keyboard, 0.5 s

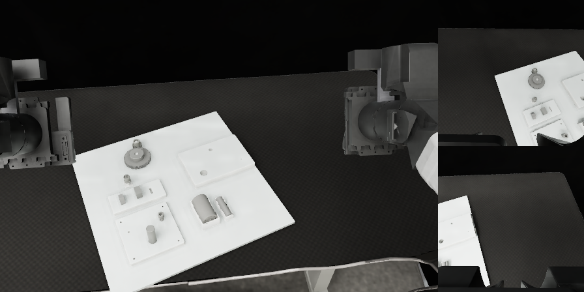R 225 483 468, -5 65 76, 100 1 6, 23. L -281 488 446, -4 66 75, 100 -2 7, 74. Camera 711, 0 72 70, 100 0 0

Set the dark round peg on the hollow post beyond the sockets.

R> x1 L> f1
